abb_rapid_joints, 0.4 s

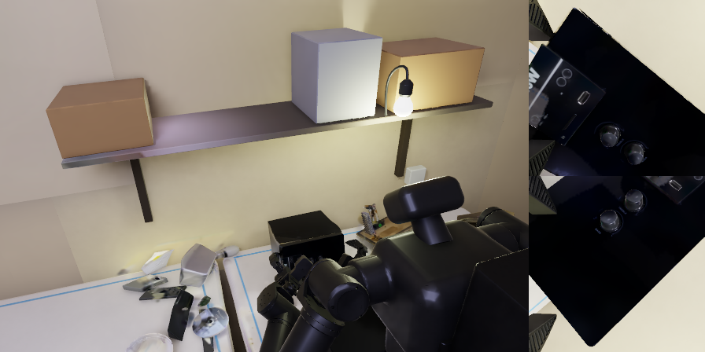R joints -2 -19 52 -124 22 59 -19, 463 -23 101, 93 11 -35, 33 -67 67, 108. L joints 15 39 -13 -126 -15 25 -9, 484 172 99, 89 -30 -34, -46 -59 -67, 108. Camera -503 522 1060, 84 -23 -48, -29 -96 -4
T_ROB_R: MoveAbsJ [-1.9,-18.6,51.9,-124.1,22.2,59.5,-18.6], vmax, fine, tool0;
T_ROB_R: g_MoveTo 107.8;
T_ROB_L: MoveAbsJ [15.0,39.4,-13.0,-125.6,-15.4,24.5,-8.7], vmax, fine, tool0;
T_ROB_L: g_MoveTo 107.8;

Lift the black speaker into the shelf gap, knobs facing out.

T_ROB_R: MoveAbsJ [-3.1,-18.6,53.7,-123.9,22.6,66.0,-15.7], vmax, fine, tool0;
T_ROB_L: MoveAbsJ [15.0,39.4,-13.0,-125.7,-15.4,24.5,-8.7], vmax, fine, tool0;
